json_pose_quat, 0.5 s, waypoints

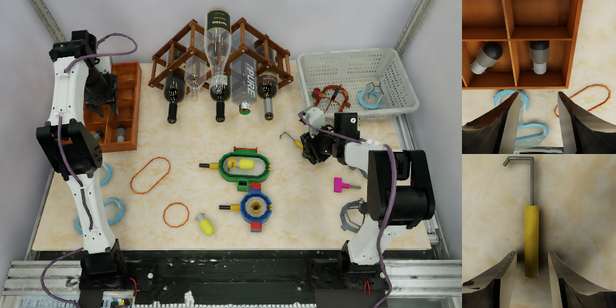R 378 -241 19, 55 48 -69, 66 -75 0, 33. L 460 370 133, 19 2 -98, 9 -100 0, 40. Camera -153 -37 957, 48 4 -87, 0 -100 -4
{"right": {"position": [0.378, -0.241, 0.019], "rotation": [0.138, -0.859, -0.325, -0.371], "gripper": 0.033}, "left": {"position": [0.460, 0.370, 0.133], "rotation": [0.004, -0.994, -0.047, -0.098], "gripper": 0.040}}

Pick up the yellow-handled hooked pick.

{"right": {"position": [0.378, -0.241, 0.018], "rotation": [0.139, -0.861, -0.324, -0.367], "gripper": 0.000}, "left": {"position": [0.461, 0.371, 0.135], "rotation": [0.004, -0.994, -0.047, -0.101]}}
